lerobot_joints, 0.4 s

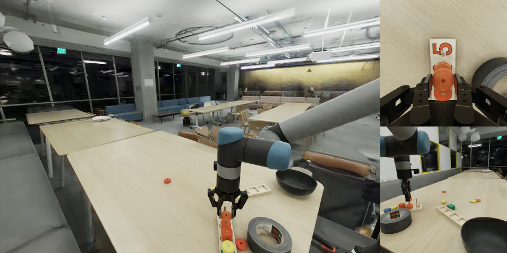R joints -185 -83 118 -124 -90 66, 483 90 80, 0 0 -100, -95 -32 1, 34. Camera 401 542 511, 42 -87 -26, -90 -43 -1
{"j1.pos": -185.2, "j2.pos": -83.1, "j3.pos": 117.5, "j4.pos": -124.2, "j5.pos": -90.0, "j6.pos": 66.0, "grip.pos": 40}

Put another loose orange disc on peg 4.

{"j1.pos": -185.2, "j2.pos": -82.4, "j3.pos": 117.4, "j4.pos": -124.1, "j5.pos": -90.1, "j6.pos": 65.9, "grip.pos": 0}
